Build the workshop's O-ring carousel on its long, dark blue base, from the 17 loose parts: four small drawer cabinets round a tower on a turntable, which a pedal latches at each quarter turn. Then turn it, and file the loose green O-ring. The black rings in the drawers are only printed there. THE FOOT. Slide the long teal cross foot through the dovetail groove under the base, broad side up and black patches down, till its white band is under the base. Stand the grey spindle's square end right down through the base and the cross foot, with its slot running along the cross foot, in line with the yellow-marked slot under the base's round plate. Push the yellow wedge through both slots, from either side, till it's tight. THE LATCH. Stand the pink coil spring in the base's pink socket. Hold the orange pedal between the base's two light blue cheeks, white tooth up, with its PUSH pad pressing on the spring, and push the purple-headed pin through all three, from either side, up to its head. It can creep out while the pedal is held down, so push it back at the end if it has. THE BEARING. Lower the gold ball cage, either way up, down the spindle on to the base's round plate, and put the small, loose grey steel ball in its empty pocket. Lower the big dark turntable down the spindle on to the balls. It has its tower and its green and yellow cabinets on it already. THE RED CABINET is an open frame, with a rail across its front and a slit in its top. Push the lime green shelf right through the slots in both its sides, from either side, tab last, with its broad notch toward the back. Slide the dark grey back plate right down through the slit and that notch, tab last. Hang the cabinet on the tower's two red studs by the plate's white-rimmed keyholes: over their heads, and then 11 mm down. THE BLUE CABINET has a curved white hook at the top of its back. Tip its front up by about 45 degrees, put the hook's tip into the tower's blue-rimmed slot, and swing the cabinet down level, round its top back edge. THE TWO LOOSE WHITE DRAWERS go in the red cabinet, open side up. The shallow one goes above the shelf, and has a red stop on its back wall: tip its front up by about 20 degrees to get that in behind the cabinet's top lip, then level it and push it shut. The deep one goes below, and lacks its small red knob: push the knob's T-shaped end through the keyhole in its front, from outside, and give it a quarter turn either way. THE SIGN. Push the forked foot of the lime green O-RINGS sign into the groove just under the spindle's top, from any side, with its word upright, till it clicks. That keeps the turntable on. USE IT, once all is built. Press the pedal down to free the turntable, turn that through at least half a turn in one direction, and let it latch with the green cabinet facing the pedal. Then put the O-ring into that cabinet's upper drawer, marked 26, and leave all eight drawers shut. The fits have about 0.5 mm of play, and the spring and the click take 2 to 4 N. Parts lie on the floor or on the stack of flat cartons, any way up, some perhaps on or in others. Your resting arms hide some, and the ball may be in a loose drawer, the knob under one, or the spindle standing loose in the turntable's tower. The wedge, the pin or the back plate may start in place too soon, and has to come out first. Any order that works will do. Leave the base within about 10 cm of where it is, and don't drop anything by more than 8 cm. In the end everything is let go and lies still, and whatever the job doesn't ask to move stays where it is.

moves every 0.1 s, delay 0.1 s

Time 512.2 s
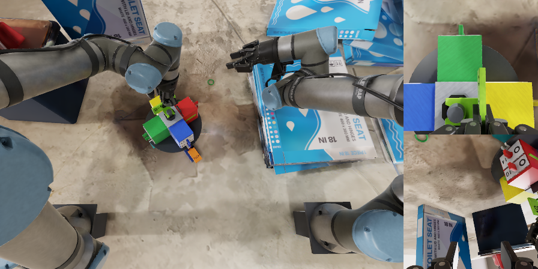C571 R526655376421557520466486407050 L465681343479597485442500581007

L501500498
L502500497
L502500498
L502500498
L502500497
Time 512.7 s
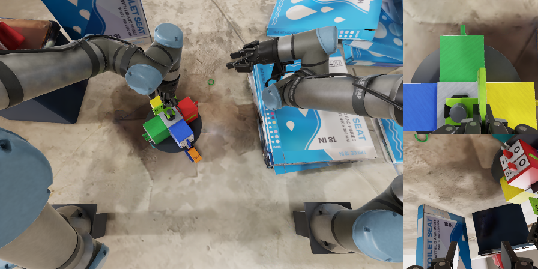C571 R526655376421557520466486407050 L466681343479597485442500581007

L502500497
L500500500
L500500500
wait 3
L500500500500500500516
L500500500500500500516
L500499500500500500516
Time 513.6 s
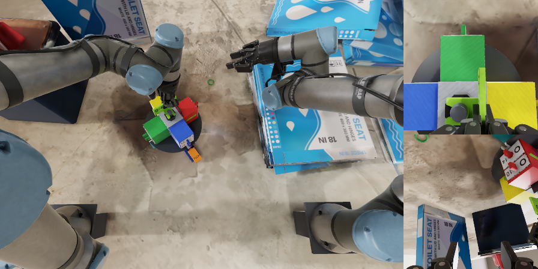C571 R526655376421557520466486407050 L466681342479597485442500581017

L500499500500500500506
L504478503
L509457507
L510440507501494500500
L508440504502490500500
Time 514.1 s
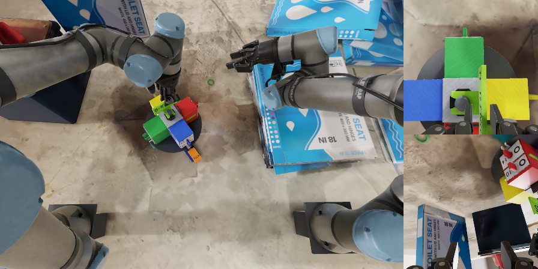C571 R526655376421557520466486407050 L468671344480597485441500581023

L504439502503483499500
L501439501503481499500
L500438500503479499500
L500438500503479499500
L500461501502487500500
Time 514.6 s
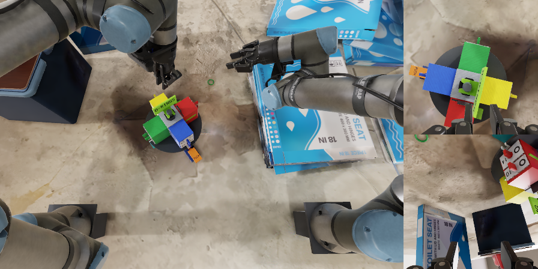C571 R526655376421557520466486407050 L469643344485597484422498562023

L499484501501494500500
hold
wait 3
L499501500500499500500
L498505501501496500500
L497510503501491500500
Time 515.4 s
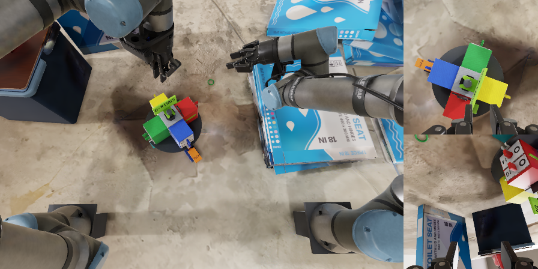C571 R526655376421557520466486407050 L469637345486598484416497554023

L495516504502485499500
L493520505502481499500
L491526505502477499500
L490528506502474499500
L488532506502470499500
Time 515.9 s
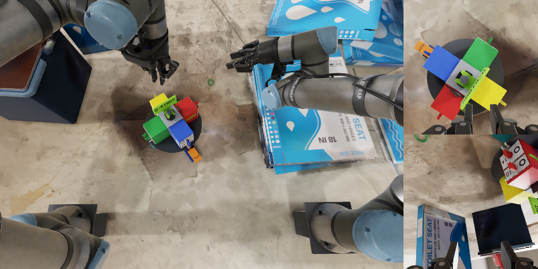C571 R526655376421557520466486407050 L466646347493598484403497526023

L486534505502467498500
L485535504501465498500
L485536502501464498500
L485535502500463498500
L484536500500462498500
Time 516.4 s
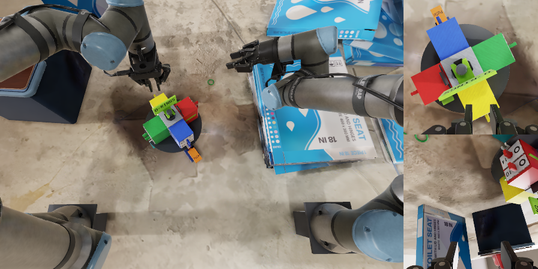C571 R526655376421557520466486407050 L459662348504599486404500471023

L483534498499462497500
L483533496499462497500
L484531495499463497500
L485528495498465497500
L486525493498467497500
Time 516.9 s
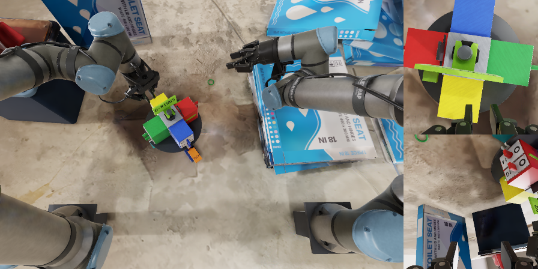C571 R526655376421557520466486407050 L453676347515598490433502425023

L487522493497469497500
L489520492497471497500
L491517493498475497500
L492515493498479497500
L493511494498483498500
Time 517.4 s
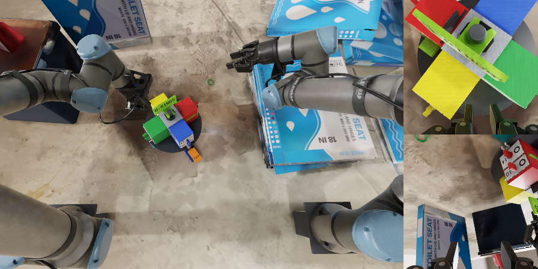C571 R526655376421557520466486407050 L447686343524597496477501403023

L495508496498487498500
L497505497499492499500
L499503499500497500500
hold
hold
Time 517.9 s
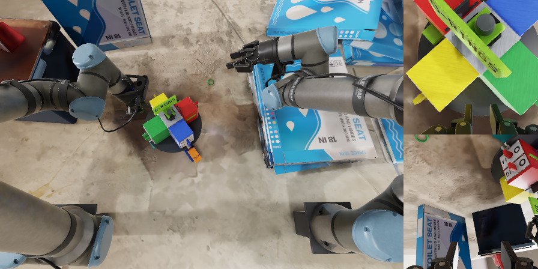C571 R526655376421557520466486407050 L446688342526597497489500401023

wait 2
R497503497500500499500
R489511486499502497500
R478522471499503494500
R471529456498505492500
R470533446499507491500
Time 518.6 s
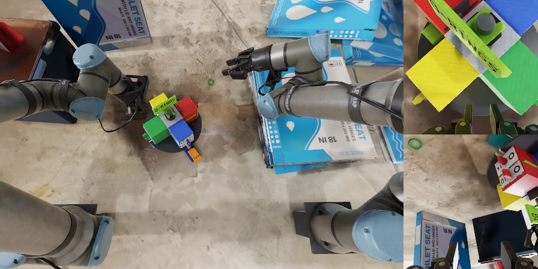C571 R521660370424562522463487408050 L446688342525597497489500401023

R474532439500508491500
R480528437502509491500
R488522440503509492500
R495515446504509494500
R500509455505507497500
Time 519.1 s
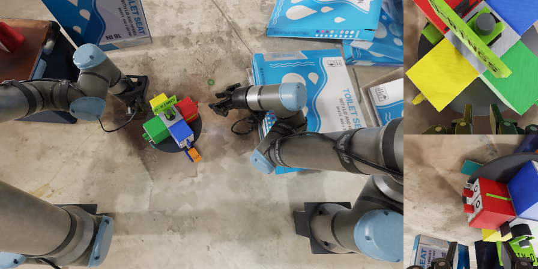C571 R512674343437571532450495414050 L446688342525597497489500401023

R503503466504506498500
R503501480503504499500
R501499492
R500499498
hold
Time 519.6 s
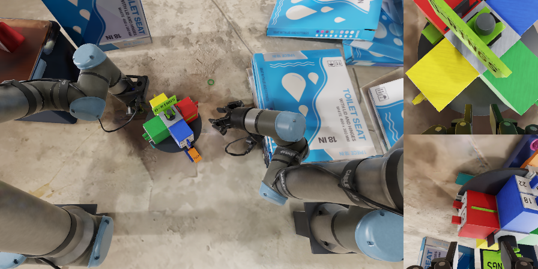C571 R513676331442571540444500417050 L446688342525597497489500401023

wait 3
R496505496
R486519487
R473538473499500499500
R465554459
R464562449
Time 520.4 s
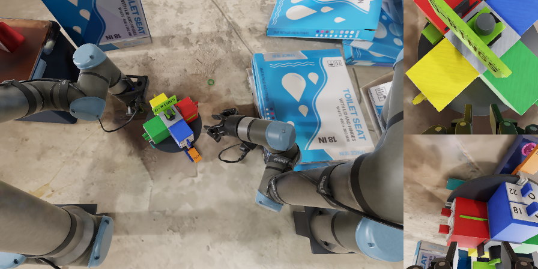C571 R507684325442571540444500417050 L446688342525597497489500401023

R471563445
R479556448
R488544457500500501500
R494528471
R498513487
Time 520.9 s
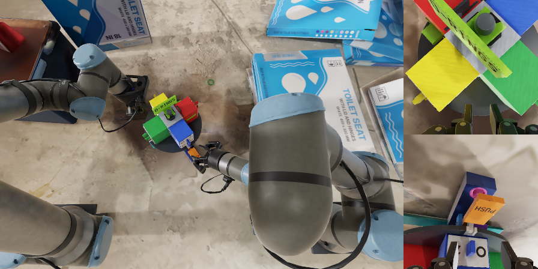C571 R496710301442571539444499417050 L446688342525597497489500401023

R499504497
hold
hold
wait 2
R501503501501499500460 L501504500
R502506501501499500460 L502509500
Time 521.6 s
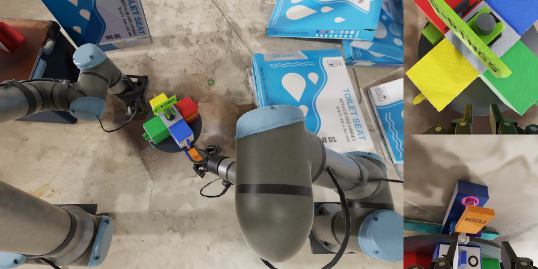C571 R496711300442571539444499417050 L446688342525597497489500401023

R501505501501500500460 L502508500
R500505500500500500466 L502509499
R500505500500500500482 L503509499
R500506499500500500491 L503509499
R500507500 L502507498
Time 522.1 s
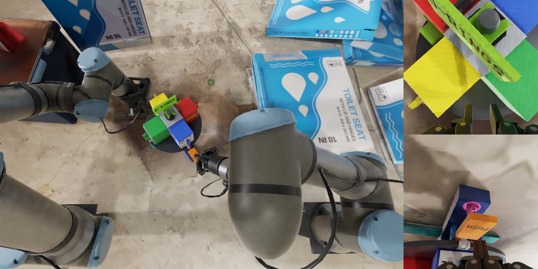C571 R496714301441571540444500417001 L447692342525597497489500401023

R499507500 L501507498
R500508500 L502508498499499499500
R500507500 L502507499
R500507499 L502506499
R500506499 L500505500
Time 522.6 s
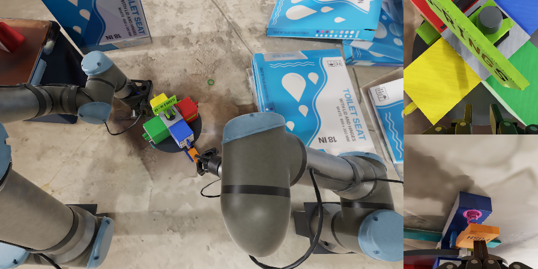C571 R496717301442571540444500417001 L448695342526596497489500401023

R500505499 L501505499
R500505499 L501505499
R500504499 L501505499
R500504499 L501504499
R500503500 L501503499
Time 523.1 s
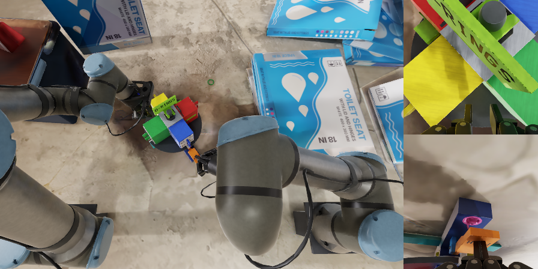C571 R497719300442571540444500417001 L448697342526596497490500401023

R500503499 L501503499
R500503499 L501503499
R500503499 L501503499
R499503500 L501502499
R499502499 L500503499
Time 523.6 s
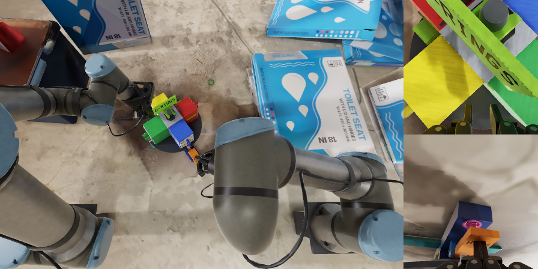C571 R497720300442571540444500417001 L449698342526596497490500401023

R500503499 L501503499
R501503499 L501503499
R500503500 L501502499
R500502500 L500502499
R500503499 L500503499
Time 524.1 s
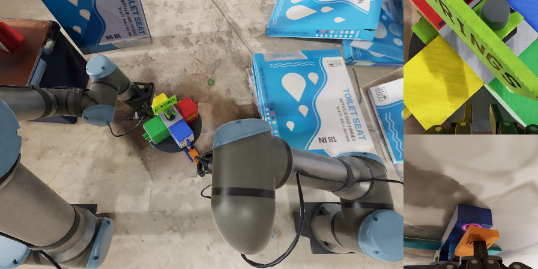C571 R497721300442571540444500417001 L449699342526596497490500401023

R500503499 L501503499
R500502499 L501503499
hold
hold
hold
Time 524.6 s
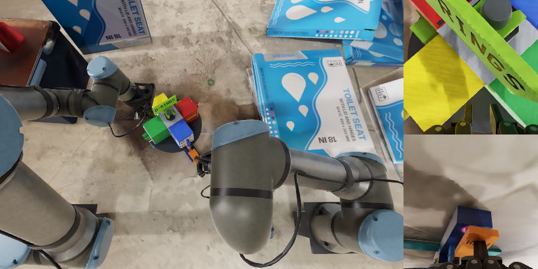C571 R497722300442571540444500417001 L449700342526596497489500401023

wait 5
R500502500 L500500501500502500500
R500503500 L500500502500503500500
R500502500 L501500503500506500500
L501499504500506500500
L502499507500509500500
L502500509500511500500
L504500512500516500500
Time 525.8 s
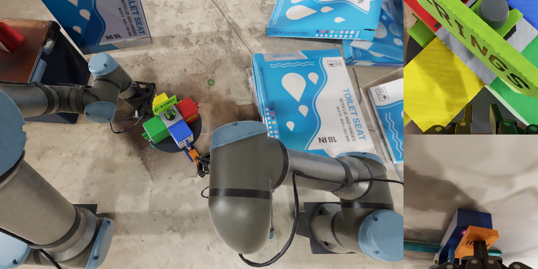C571 R497723300442571540444500417001 L450700344526596494479500402023

L505500512500518501500
L507500514500520501500
L507500513500520500500
L505500510500514500500
L506500509500514500500
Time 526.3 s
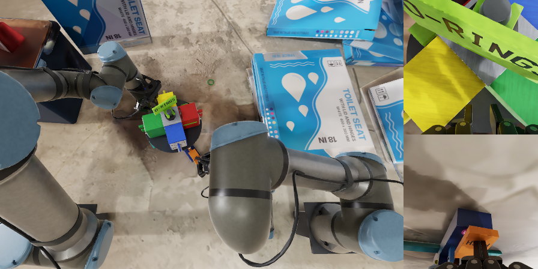C571 R497723300442571540444500417001 L452700349523596487453499412023

L508500509500516500500
L506500508500514500500
L507500507500514500500
L508500509500516501500
L508500508500514500500
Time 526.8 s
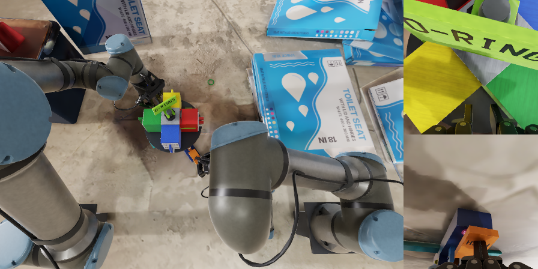C571 R497723300442571540444500417001 L455700353519596482434499425023

L508500507500514500500
L510500507500516500500
L509500507500514500500
L509500505500514500500
L510500505500516500500
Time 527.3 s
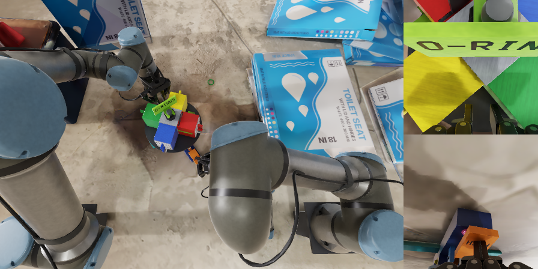C571 R497723300442571540444500417001 L460700356515596478418499443023

L510500505500514501500
L510500504500514501500
L511500504500516500500
L510499504500514500500
L510500502500514500500
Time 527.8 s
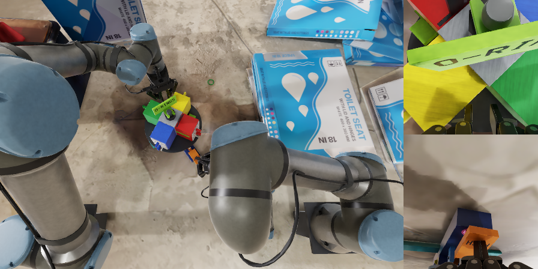C571 R497723300442571540444500417001 L464700358509596475407499464023

L512500502500516500500
L511500502500514500500
L510500501500514500500
L511500500500516501500
L510500501500514500500
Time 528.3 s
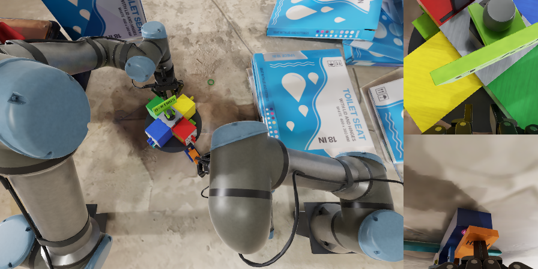C571 R497723300442571540444500417001 L470700359502596474401499488023

L511500500500514500500
L512500499500516500500
L511500499500514501500
L510500498500514501500
L511500497500516500500
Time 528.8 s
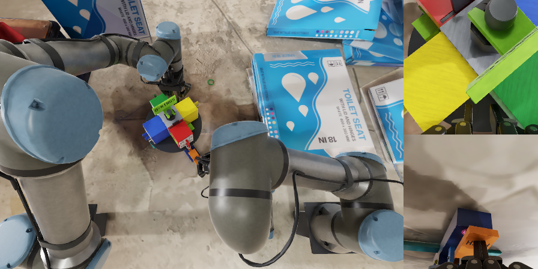C571 R497723300442571540444500417001 L474700359496596474400498509023

L510500497500515500500
L510499497500514500500
L511499495500516500500
L510500496500514500500
L509500495500514500500
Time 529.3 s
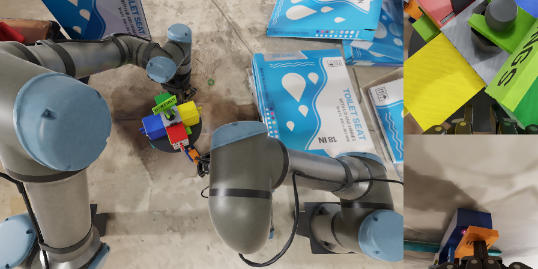C571 R497723300442571540444500417001 L479700357490596476405499532023

L510500494500516500500
L509500495500514500500
L508500494500514501500
L509500493500516501500
L508500493500514500500
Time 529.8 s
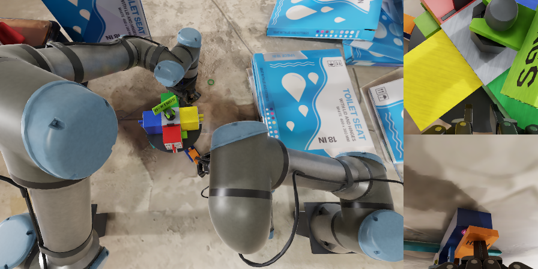C571 R497723300442571540444500417001 L484700354484596479417498555023

L507500493500514500500
L508499492501516500500
L507499492501514500500
L507498492500514500500
L506499490500516500500
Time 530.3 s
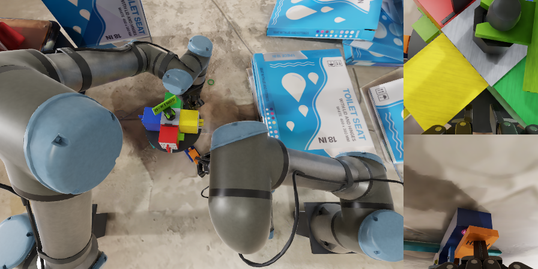C571 R497723300442571540444500417001 L487700350480596483430498571023

L506498492500514500500
L505498491501514500500
L505498490500516500500
L505499491500515500500
L503499491500514500500
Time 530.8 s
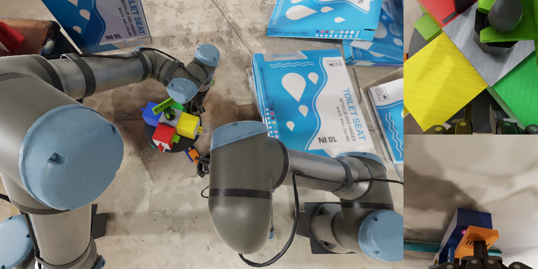C571 R497723300442571540444500417001 L489700346476596488449498586023

L503499489501516500500
L503498490501514500500
L503498490501514500500
L502498489500516500500
L502499490500514500500
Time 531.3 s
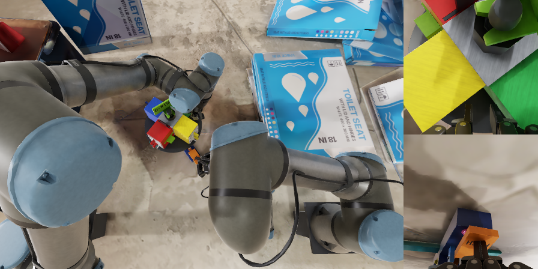C571 R497723300442571540444500417001 L491700341474596494469498595023

L501499491500514500500
L500499489501516500500
L500498489501514500500
L499498490501514500500
L498499489500516500500
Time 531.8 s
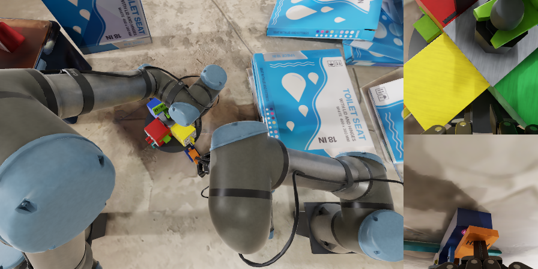C571 R497723300442571540444500417001 L491700336474596500492497600023

L498499490500514500500
L498498490500514500500
L497498489500516500500
L497498490500514500500
L496499491501514499500
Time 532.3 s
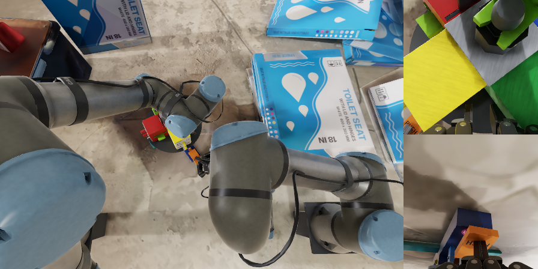C571 R497723300442571540444500417001 L490700331474596506517498599023

L495499490501516499500
L495499491500514500500
R500499500 L495498492500514500500
R500497500 L494498491500516500500
R500497500 L495498491501514500500
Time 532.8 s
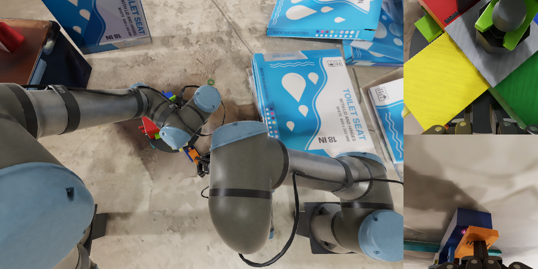C571 R497723300441571540444500417001 L488700327477597512538498593023

R500495501 L494499492501514500500
R500493501 L492499491501516500500
R500493501 L492499493500514500500
R500493501 L492498494500514500500
R500493501 L491499494500516500500
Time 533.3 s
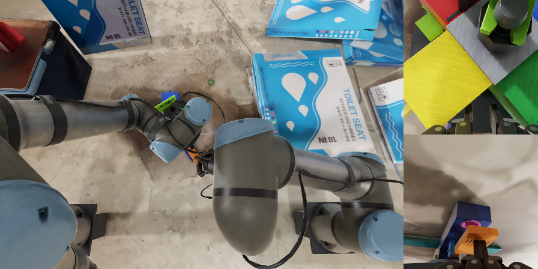C571 R496720300441571540444500417001 L485700322480597517558497581023

R500494501 L491499494500514500500
R500494502 L491499495500514500500
R500493502 L489499495500515500500
R500493502 L490499496500514500500
R500495502 L490499497501512500500
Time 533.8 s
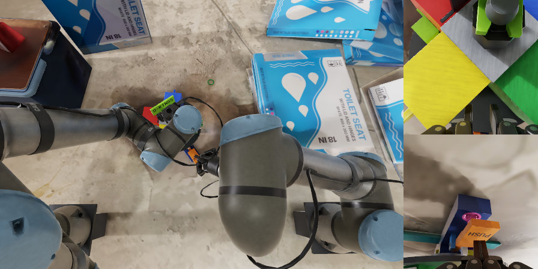C571 R496717300441571540444500417001 L480700319486597522578497563023

R500495502 L490499497501513499500
R500495502 L489499497500514500500
R500497501 L490499498500513500500
L491499499500512500500
L490499499501512500500
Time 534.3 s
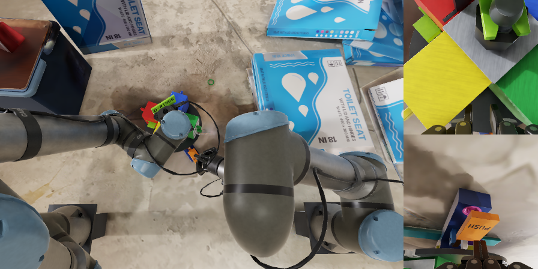C571 R496715301441571540444500417001 L476700317491597524589497546023

L492499500500510500500
L493499500500508500500
L493499500500508500500
L493498500501507500500
L494499501500507500500
